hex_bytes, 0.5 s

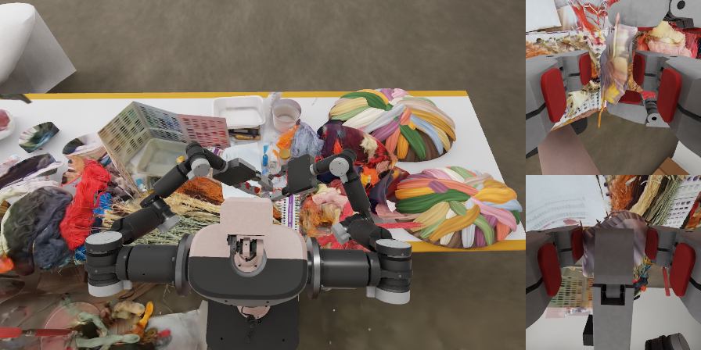R 23 1254 579, -71 71 2, -2 0 -100, 77. L 22 1262 578, 61 80 0, 80 -61 -2, 56. Camera 1473, 1 89 46, 100 -1 0

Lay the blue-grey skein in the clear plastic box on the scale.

8008008008008008004718067FE82B8148077FFAE2
